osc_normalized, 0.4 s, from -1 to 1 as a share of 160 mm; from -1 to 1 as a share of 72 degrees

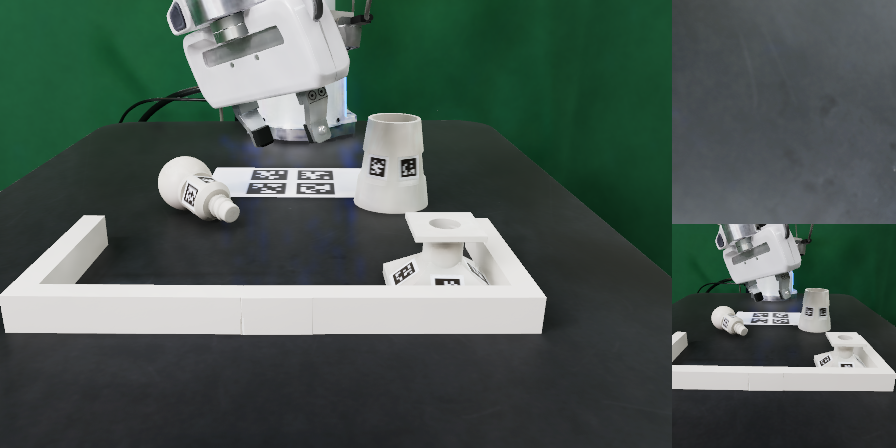R 492 -25 114, 6 33 -94, 82 52 24, 79. Camera 1078 -28 240, -93 8 -35, 8 100 2

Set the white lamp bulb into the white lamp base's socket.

[-0.348, -0.380, -0.011, 0.218, 0.052, -0.373, -0.99]
